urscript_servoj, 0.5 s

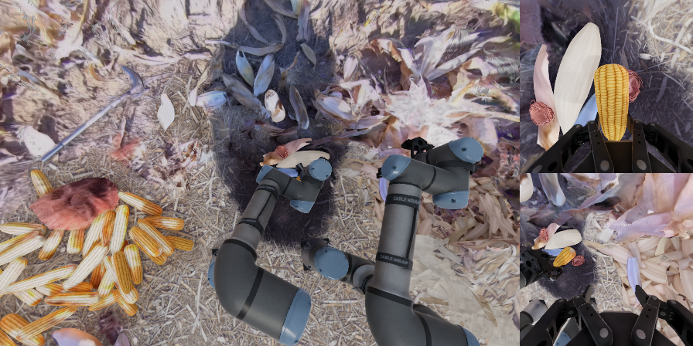R joints -114 -81 -106 -91 97 -15, 311 -458 253, -8 16 -98, -17 -98 -14, 87. L joints -122 -102 -117 -49 89 32, 352 -171 55, 2 -3 -100, -90 -43 -1, 52. Camera 214 93 1144, 17 -6 -98, -8 -100 4
servoj([-1.9889, -1.4140, -1.8488, -1.5899, 1.6846, -0.2600]) # right
rq_move(2) # right
servoj([-2.1348, -1.7834, -2.0495, -0.8482, 1.5599, 0.5578]) # left
rq_move(104) # left

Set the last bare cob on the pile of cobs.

rq_move(1) # right
servoj([-2.1341, -1.7238, -2.0000, -0.9581, 1.5591, 0.5579]) # left
rq_move(219) # left
